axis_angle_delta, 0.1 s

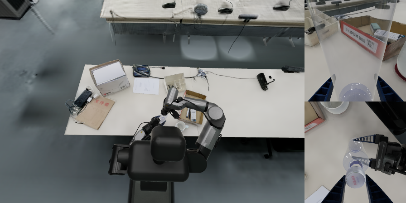R 353 -69 280, 0 0 -100, -74 67 0, 31. L 351 -64 90, 64 -73 -22, -75 -66 0, 62. Camera 13 44 1285, 39 0 -92, 4 -100 1

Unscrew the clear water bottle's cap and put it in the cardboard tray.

right position: 0.0 0.0 0.1; gripper: 0.0
left rotation: 0.29 0.65 0.70 0.1; gripper: 2.9
